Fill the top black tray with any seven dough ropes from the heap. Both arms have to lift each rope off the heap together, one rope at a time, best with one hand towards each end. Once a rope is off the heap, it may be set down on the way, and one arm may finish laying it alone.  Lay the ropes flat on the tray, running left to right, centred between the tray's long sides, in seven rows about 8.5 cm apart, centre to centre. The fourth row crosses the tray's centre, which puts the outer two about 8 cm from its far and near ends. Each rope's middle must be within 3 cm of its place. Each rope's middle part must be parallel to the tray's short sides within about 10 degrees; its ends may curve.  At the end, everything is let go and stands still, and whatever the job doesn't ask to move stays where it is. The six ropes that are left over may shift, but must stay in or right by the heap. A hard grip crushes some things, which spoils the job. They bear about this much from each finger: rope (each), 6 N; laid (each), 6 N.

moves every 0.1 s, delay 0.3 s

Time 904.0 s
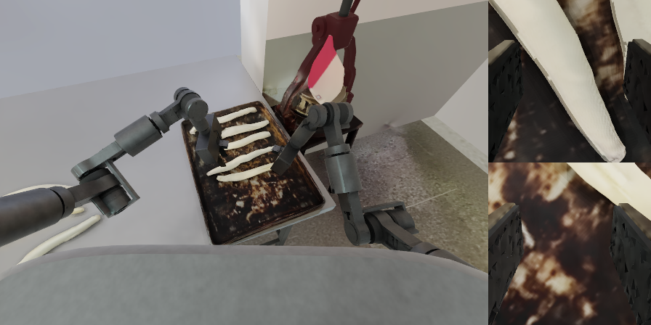C554 R531674369480597517555496584037e574635294 L477675378526596502495503400042e404612320 E500554

R503493493 L493492507
R503492493e508502502 L492490507
R503492494e510502502 L493489506
R503495497 L496494504
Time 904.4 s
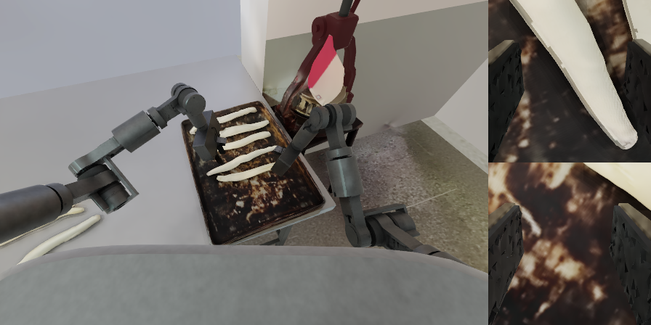C554 R533672367481597518559496581037e576636293 L475672381527596502494504400042e404609322 E500554

L499499501
hold
hold
B499503505
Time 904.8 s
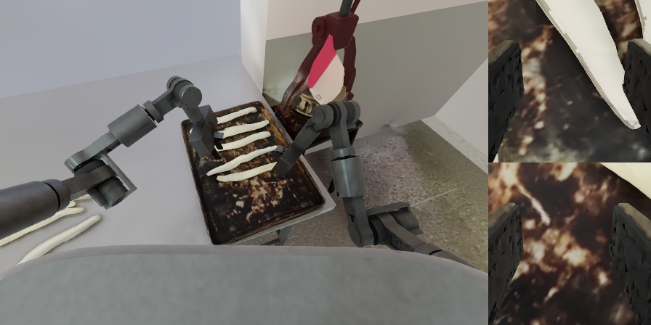C554 R533670365481597518559496581037e577636293 L473669383527596502494504400042e402607323 E500554

B499508510
B498513514
B498517516
B498519518
B498519519
B498519519
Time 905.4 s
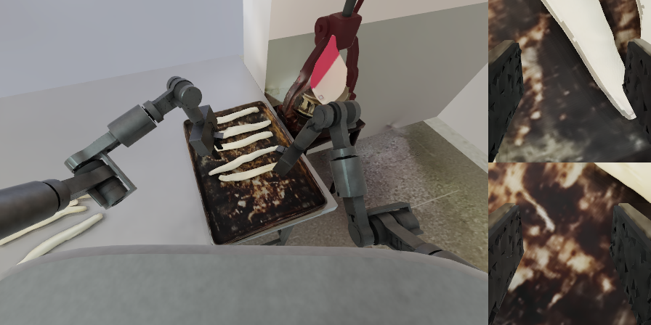C554 R533670365481597518559496581037e577636293 L473669383527596502494504400042e403607323 E500554

B498519519
B498519519
B498519519
B498519519
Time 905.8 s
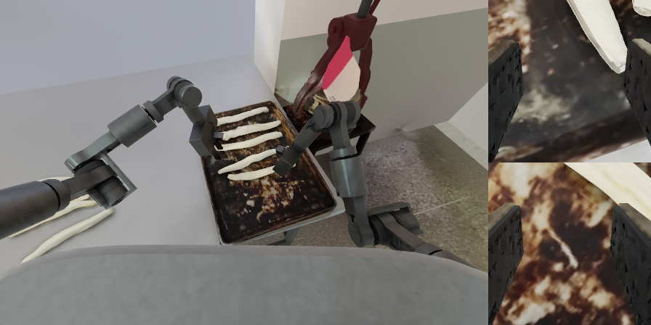C554 R533670365481597518559496581037e577636293 L473669383527596502494504400042e403607323 E500554

B498518519
B498518519
B499518519
B499519519
